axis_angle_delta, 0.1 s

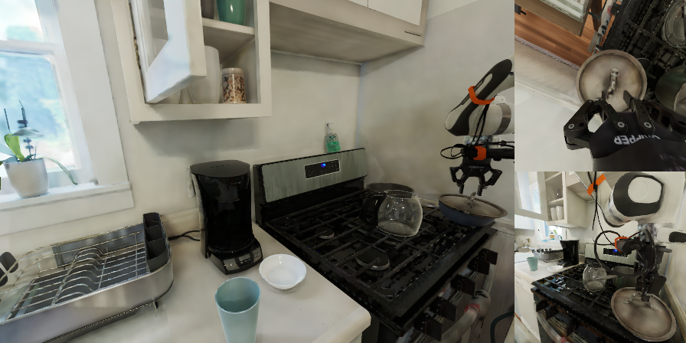R 308 -414 162, 0 0 -100, 89 46 0, 46. Camera 50 669 453, 85 -48 -22, -50 -87 -4

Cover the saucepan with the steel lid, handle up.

position: -0.3 0.1 -0.8; rotation: -0.04 -0.09 1.00 0.9; gripper: 4.5
